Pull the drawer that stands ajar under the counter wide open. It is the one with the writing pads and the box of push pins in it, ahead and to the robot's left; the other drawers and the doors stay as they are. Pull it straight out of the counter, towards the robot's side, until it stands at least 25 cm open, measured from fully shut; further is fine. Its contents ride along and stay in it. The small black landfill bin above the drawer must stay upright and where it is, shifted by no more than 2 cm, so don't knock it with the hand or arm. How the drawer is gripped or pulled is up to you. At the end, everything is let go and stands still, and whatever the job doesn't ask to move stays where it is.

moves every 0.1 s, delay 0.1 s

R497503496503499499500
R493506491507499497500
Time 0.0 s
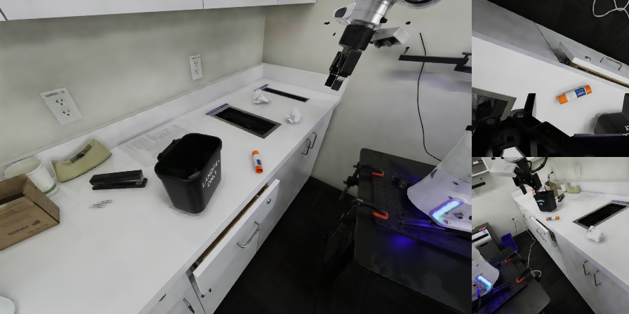C540 R573564396474595484480478404088e686473338

R487510484513498495500
R484515478518498494500
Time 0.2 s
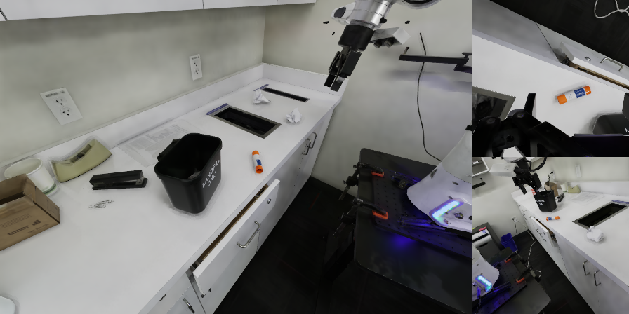C540 R572564394475596487481482403088e685473338

R481518473523497494500
R481519471525496494500
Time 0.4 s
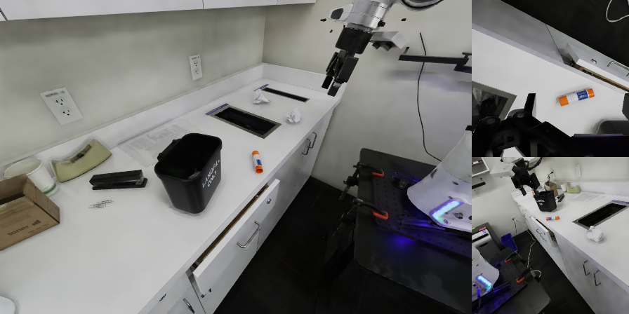C540 R568566390479598497483493402088e684472336

R481519471526495494500
R482519473527495495500
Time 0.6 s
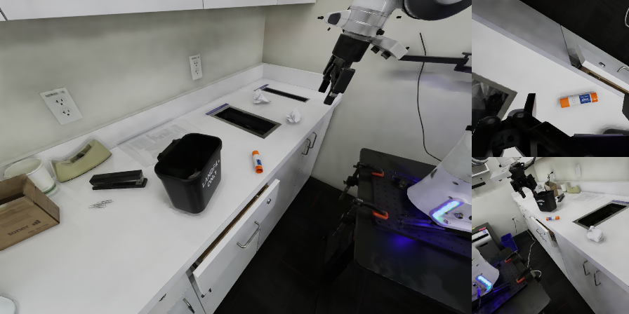C540 R565569384482598509486507401088e682472334

R483520475527495496500
R483521477526495496500
